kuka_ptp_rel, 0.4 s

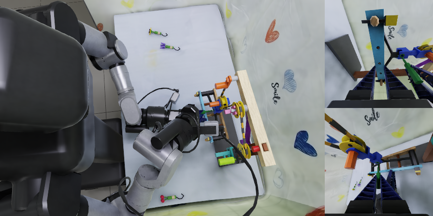R joints -29 -23 27 -131 -23 81 -27, 418 0 240, 66 45 -60, 4 -82 -57, 12. L joints -28 19 -73 -87 -74 68 -104, 438 -12 167, 99 -13 2, -2 -3 100, 26. Camera 254 -169 970, 3 27 -96, 99 -12 0

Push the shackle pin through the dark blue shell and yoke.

R: PTP_REL {A1 -0.13, A2 -0.15, A3 0.15, A4 0.00, A5 -0.03, A6 -0.12, A7 0.14}
R: GRIP(0.0)
L: PTP_REL {A1 -1.42, A2 0.59, A3 -1.49, A4 -0.50, A5 1.56, A6 1.57, A7 -0.13}
L: GRIP(11.6)
